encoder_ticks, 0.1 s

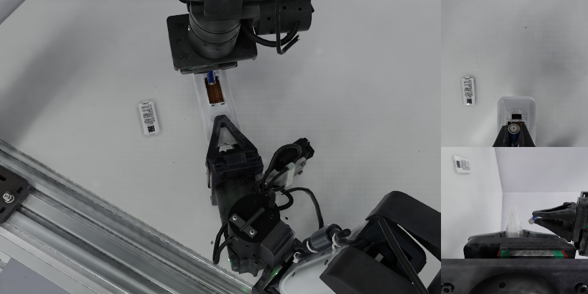R joints 78 133 55 77 37 90, 211 84 97, 76 65 -1, 1 0 100, 22. L joints -53 112 99 -77 -21 -93, 275 143 146, 28 24 -93, 64 -77 0, 9. Camera -101 -81 703, 42 23 -88, 49 -87 1
2930,3562,2677,2928,2470,3077,22,1450,3325,3172,1170,1805,988,9

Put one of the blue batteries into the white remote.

2930,3562,2677,2928,2470,3077,0,1437,3332,3157,1181,1811,977,0
